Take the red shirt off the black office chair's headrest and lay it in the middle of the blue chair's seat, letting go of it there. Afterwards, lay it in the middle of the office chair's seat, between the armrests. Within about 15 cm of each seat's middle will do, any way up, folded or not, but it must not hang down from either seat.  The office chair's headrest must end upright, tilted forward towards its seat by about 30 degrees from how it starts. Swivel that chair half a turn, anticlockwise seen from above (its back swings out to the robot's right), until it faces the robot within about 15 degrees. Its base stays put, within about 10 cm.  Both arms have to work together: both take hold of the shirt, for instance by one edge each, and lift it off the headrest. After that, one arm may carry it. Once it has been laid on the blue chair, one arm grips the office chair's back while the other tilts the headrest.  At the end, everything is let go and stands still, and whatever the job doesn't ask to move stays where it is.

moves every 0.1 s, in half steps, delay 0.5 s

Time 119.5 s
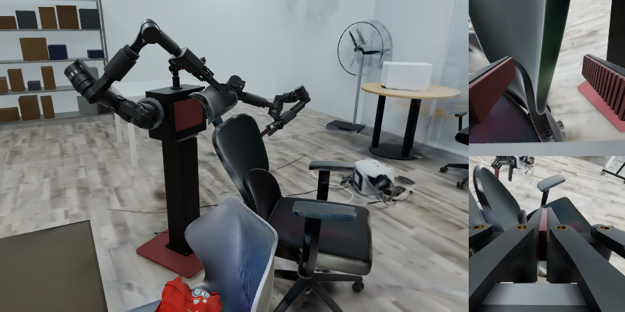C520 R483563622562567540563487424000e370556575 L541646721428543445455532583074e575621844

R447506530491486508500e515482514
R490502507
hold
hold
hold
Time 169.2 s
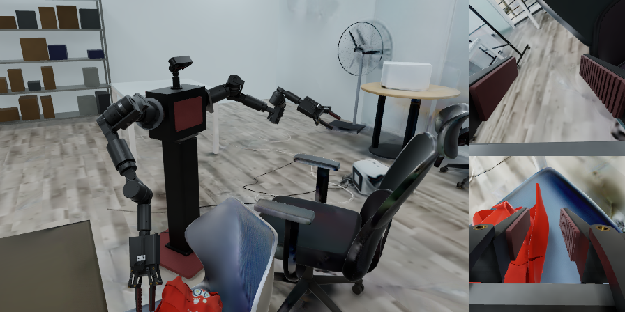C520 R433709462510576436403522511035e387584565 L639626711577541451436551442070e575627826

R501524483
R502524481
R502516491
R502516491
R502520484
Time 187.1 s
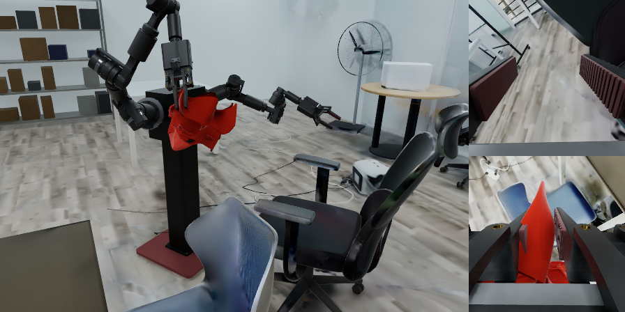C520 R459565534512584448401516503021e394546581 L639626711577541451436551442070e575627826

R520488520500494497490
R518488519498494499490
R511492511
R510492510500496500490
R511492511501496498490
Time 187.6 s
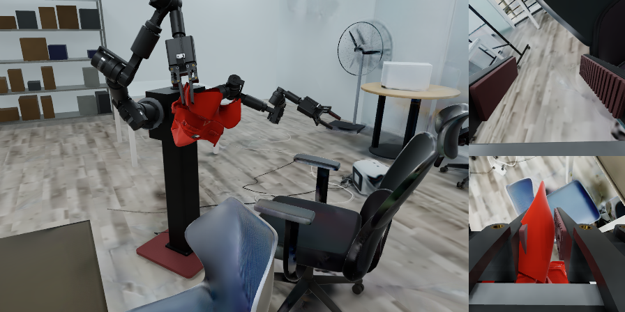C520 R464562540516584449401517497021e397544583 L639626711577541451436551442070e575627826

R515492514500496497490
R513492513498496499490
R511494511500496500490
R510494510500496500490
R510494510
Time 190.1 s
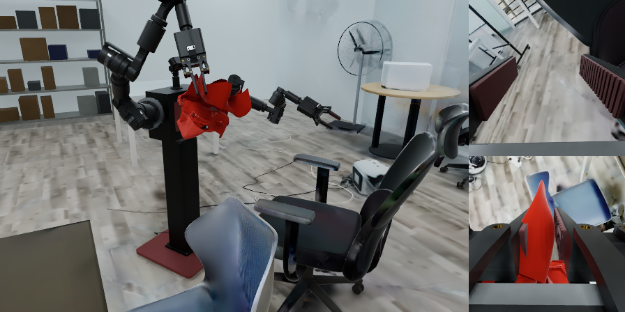C520 R474556550524584451403519484021e402540588 L639626711577541451436551442070e575627826

hold
hold
R510498503e509498504
R538498509493498502490e529498512
R575502520486494502490e555502520
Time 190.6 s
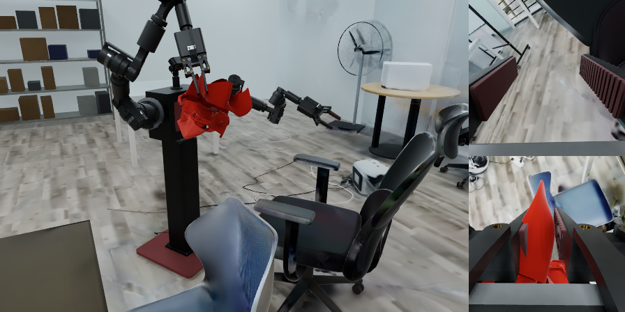C520 R475555551525583451403519483021e403540588 L639626711577541451436551442070e575627826

R616510536480492503490e581512526
R649526552478488503490e605524538
R679550572478482503490e622542545
R695578591480478500490e631566550
R700612611486476499490e633590557
R696644625492474501490e628612563
R681672636500476500490e616632569
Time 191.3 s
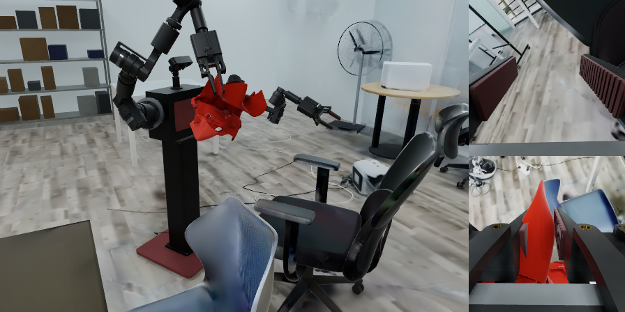C520 R493556555527578444404517477021e415543593 L639626711577541451436551442070e575627826

R655692639507478498490e598648570
R625702636513480500490e576656568
R595702626517486501490e553652569
R568692612520492500490e534642567
R542672593520496500490e518626559
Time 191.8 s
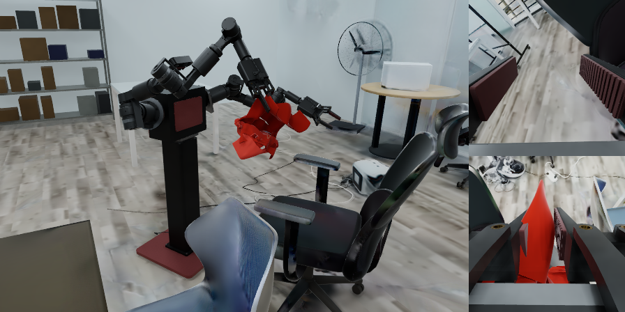C520 R542581581539570440411514457021e446563606 L639626711577541451436551442070e575627826

R524642571517498501490e506604548
R512606550514500501490e499576537
R504566528509502502490e499544524
R500526513e500516510
R500506503
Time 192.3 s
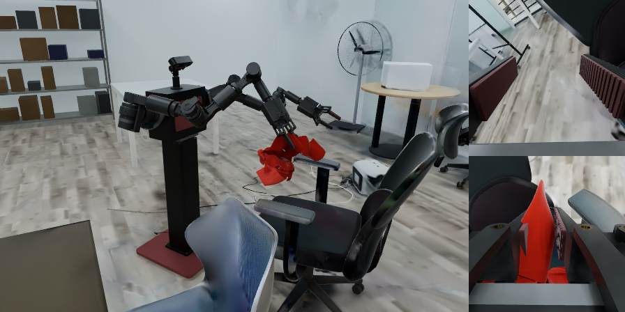C520 R568628612548575454417522449021e462597623 L639626711577541451436551442070e575627826

hold
hold
hold
hold
R506508495
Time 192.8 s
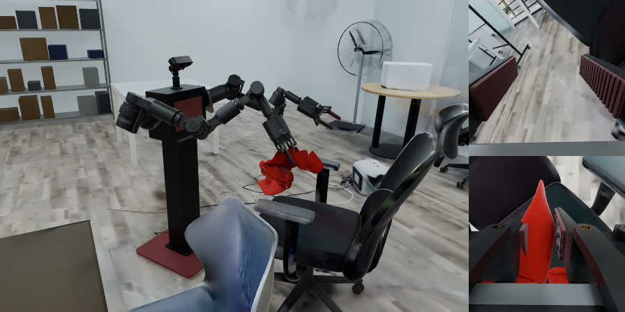C520 R571647621547579461417525451021e462612630 L639626711577541451436551442070e575627826

R511518489
R514522485
R514522485
R514520485
R514522485
R514522485
R509514489
R507514490
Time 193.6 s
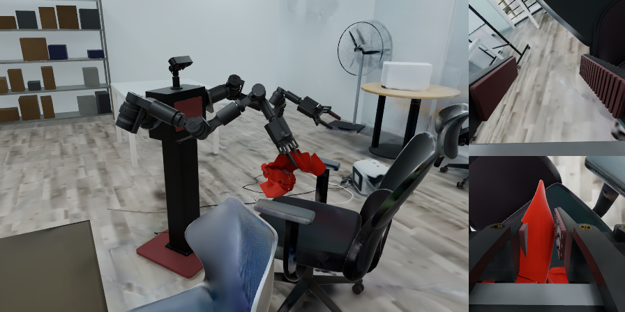C520 R573650619547579461417525451021e462613630 L639626711577541451436551442070e575627826

R511518489
R514522485
R514522485
R514522485
R514522485
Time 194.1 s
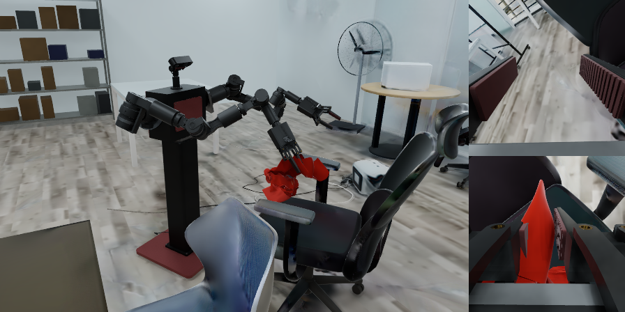C520 R576655615547579461417525451021e462613630 L639626711577541451436551442070e575627826

R514522485
R509514492
R508516493
R509520492
R509526489
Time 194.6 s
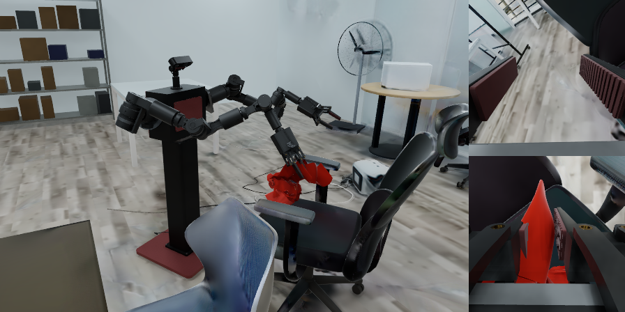C520 R580660611547579461416525451021e462613630 L639626711577541451436551442070e575627826

R509526489
R507526490
R507528490
R509528489
R505518494
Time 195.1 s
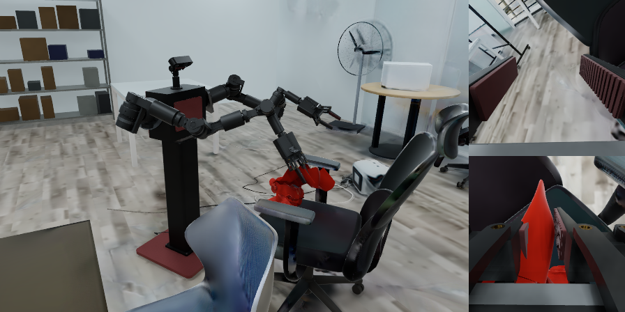C520 R583665608547579461416525451021e463612631 L639626711577541451436551442070e575627826

R502518497
R501524498
R500530497
R501532496
R501530496
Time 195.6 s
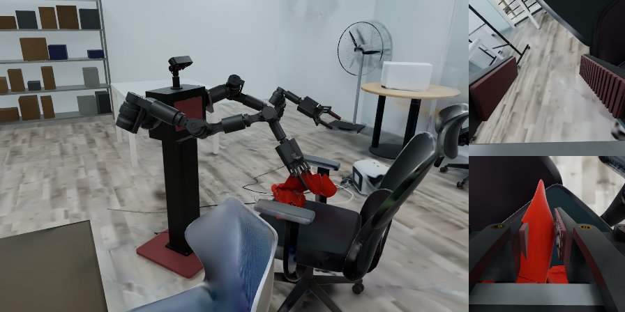C520 R585671606547579460416525451021e463613632 L639626711577541451436551442070e575627826

R500530497
R500530497
R500522497
R498522499
R497526500
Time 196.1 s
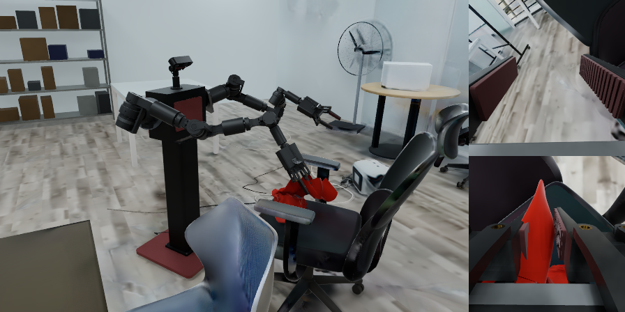C520 R585677605547579461417526451021e463614633 L639626711577541451436551442070e575627826

R496530499
R496532499
R497532500
R497530500
R497528500
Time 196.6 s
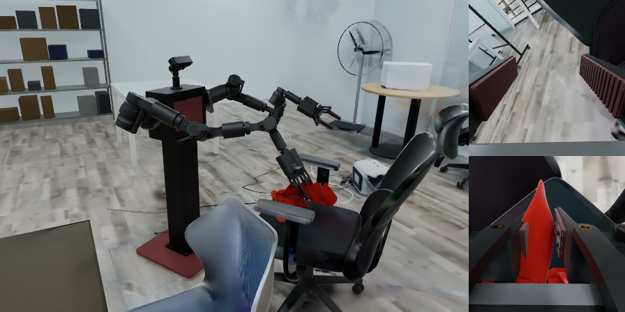C520 R586683604547579461417526451021e462616633 L639626711577541451436551442070e575627826

R498522499
R498520499
R497520500e495514496
R497520500e495514496
R497520500
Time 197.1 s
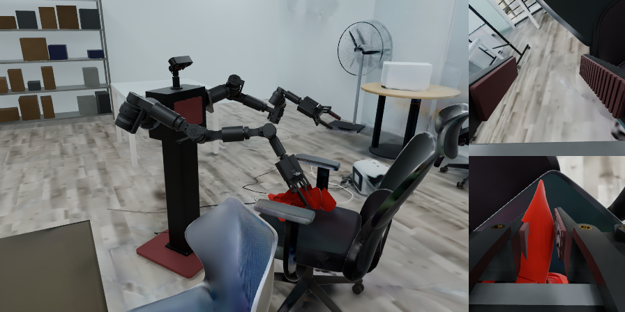C520 R585690604547579461416526452021e461619634 L639626711577541451436551442070e575627826

R498516499e496510495
R497516500
R498512499e496508495
R497512500
R497512500
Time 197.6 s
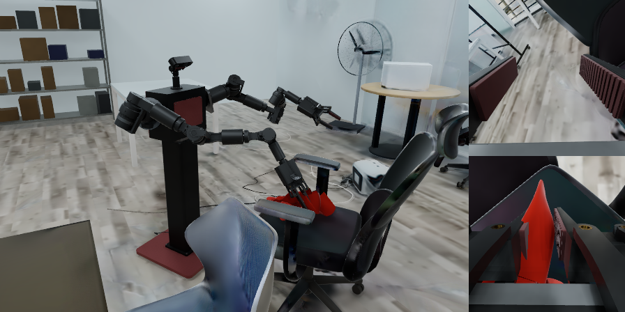C520 R585695604547579461417526451021e461621634 L639626711577541451436551442070e575627826

R498510499
R500510500
R499510502
R499508502e496506495
R498506499e496506492
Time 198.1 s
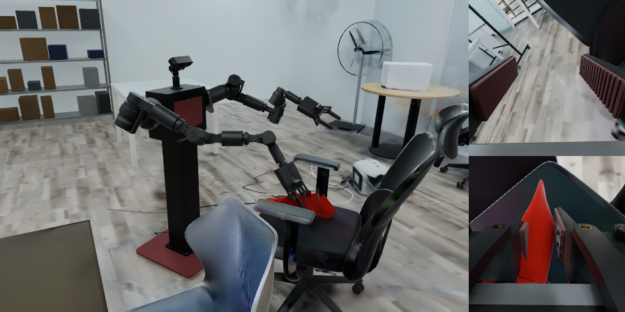C520 R584698604547579461416526452021e461622635 L639626711577541451436551442070e575627826

R498506499e496506492
R498506499
R500506500
R500506500
R500506500e496508495
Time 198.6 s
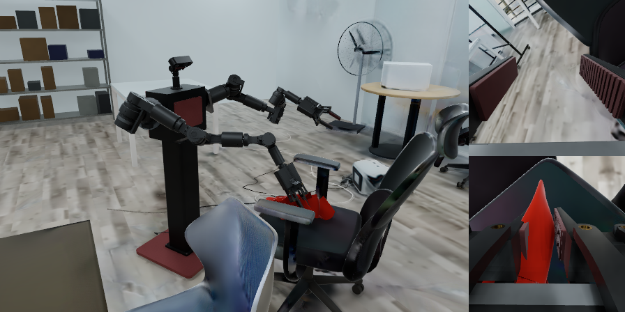C520 R584701604547579461416526452021e461622635 L639626711577541451436551442070e575627826

R499504502e496508495
R499506502e496508492
R498506499
R498506499e498506493
R500506500
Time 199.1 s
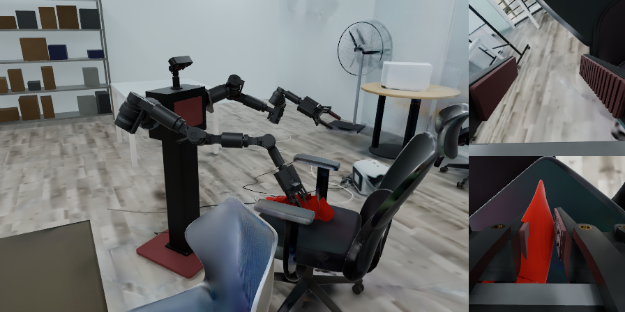C520 R584702604547579461416526452021e461622635 L639626711577541451436551442070e575627826

hold
Re496506492
Re495508491
Re495508491
Re496506489
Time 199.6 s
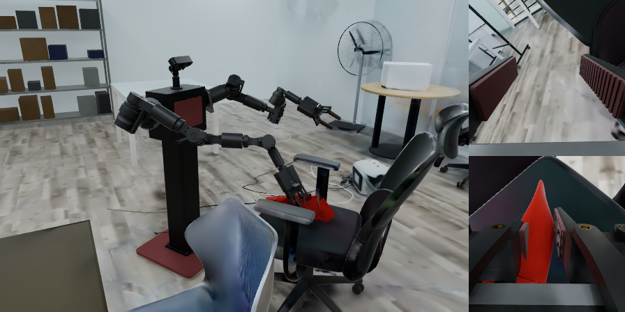C520 R584703604547579461416526452021e461622636 L639626711577541451436551442070e575627826

Re496506489
Re495508491
R500500500500498500540e495510494
R500500500500498500540e496510492
R498500499500500500540
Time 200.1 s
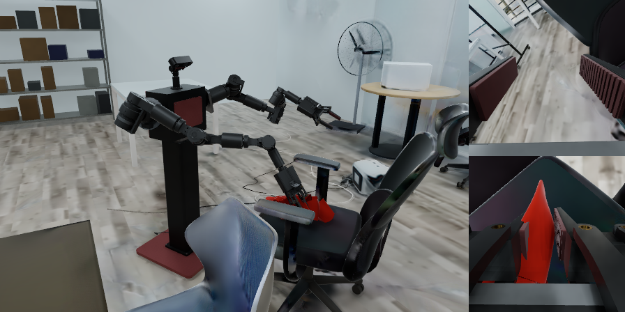C520 R584703604547579460416526452021e461622636 L639626711577541451436551442070e575627826

R500500500500500500527
R500500500500500500512
R499500502500500500506
hold
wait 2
R479466517
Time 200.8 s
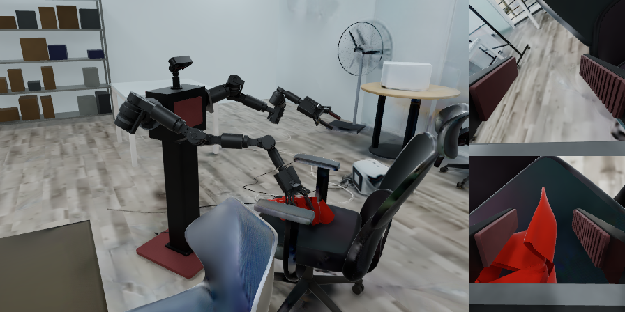C520 R584704604547579461417525451065e461623636 L639626711577541451436551442070e575627826

R460432532
R451418538
R449420537
R446420534
R444420530
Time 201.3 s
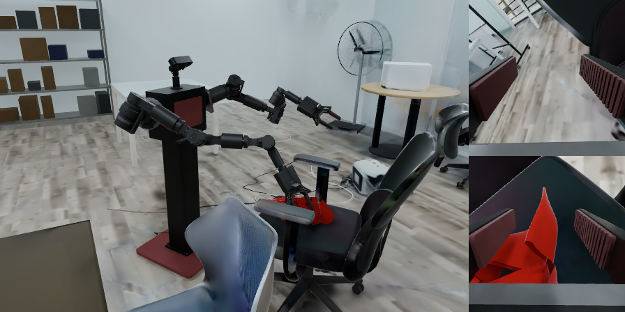C520 R583702605547579461417526451068e460624635 L639626711577541451436551442070e575627826

R441420528
R439422524
R437422523
R437420523
R437420523
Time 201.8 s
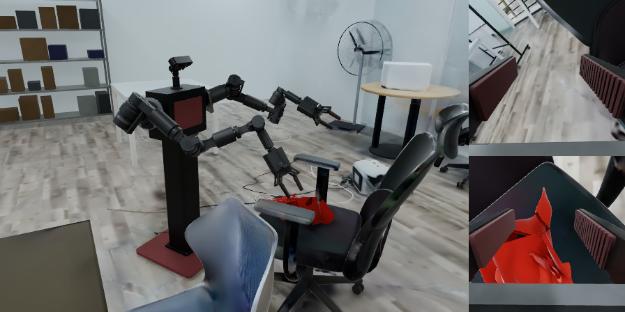C520 R570682614547579461417526451068e454632626 L639626711577541451436551442070e575627826

R437420523
R465450513
R492482504
hold
hold
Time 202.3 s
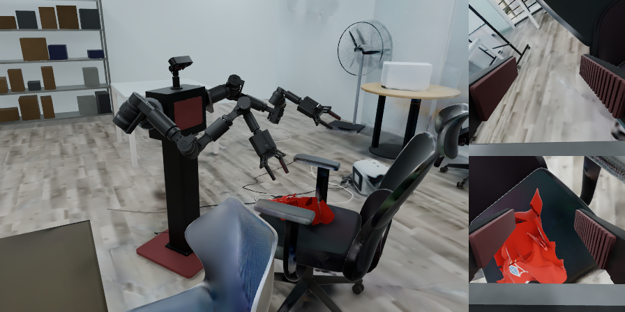C520 R554663621547579461417525451068e453632621 L639626711577541451436551442070e575627826

hold
hold
hold
hold
hold
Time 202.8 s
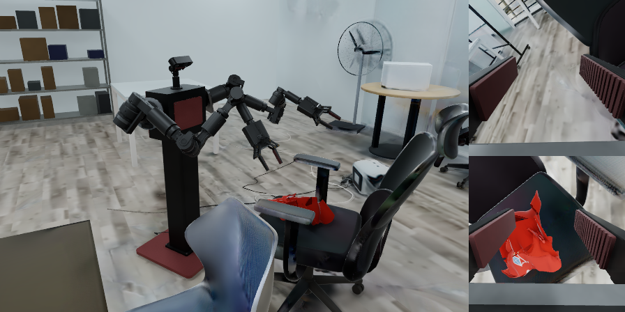C520 R548654623548579461417526451068e453629620 L639626711577541451436551442070e575627826

hold
hold
hold
hold
hold
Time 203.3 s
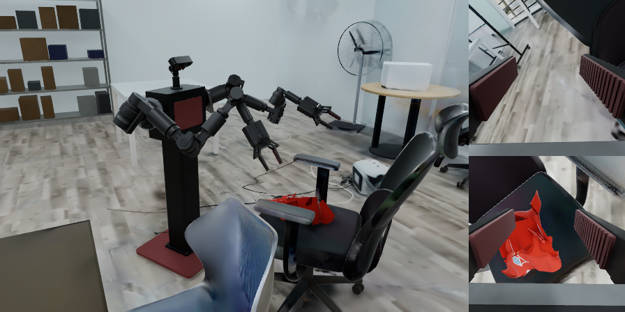C520 R548654623548579461417526451068e453629620 L639626711577541451436551442070e575627826

hold
hold
hold
hold
hold
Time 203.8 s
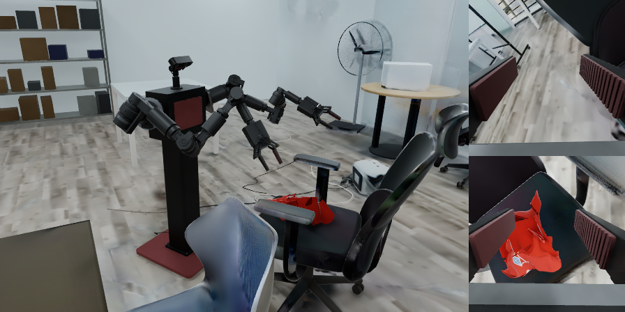C520 R548654623548579461417526451068e453629620 L639626711577541451436551442070e575627826

done
